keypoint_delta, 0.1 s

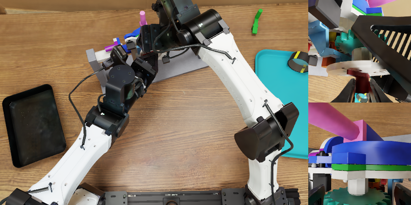R -27 643 407, -54 77 33, 84 47 28, 73. L -20 640 355, 42 29 86, 39 -91 12, 15. Camera 908, -2 94 33, 100 2 0

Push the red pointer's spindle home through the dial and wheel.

R503497500496497499504502501 L502500499507489501497511499
